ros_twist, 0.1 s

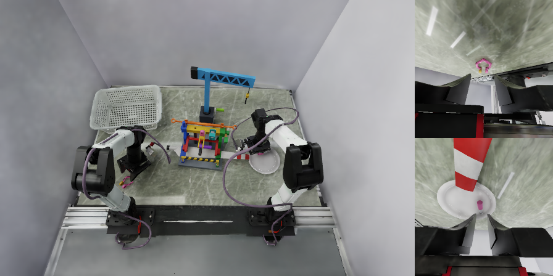R 308 -286 67, 2 3 -100, 96 26 2, 29. L 179 339 49, -23 20 -95, -64 -77 -1, 62. Camera -150 -2 952, 50 -2 -86, 0 -100 2

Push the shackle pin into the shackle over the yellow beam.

right_twist: {linear: {x: -0.002, y: -0.012, z: -0.039}, angular: {x: 0.00, y: 0.00, z: 0.00}}
right_gripper: {position: 0.030}
left_twist: {linear: {x: -0.003, y: 0.003, z: -0.037}, angular: {x: 0.00, y: 0.00, z: 0.00}}
left_gripper: {position: 0.062}
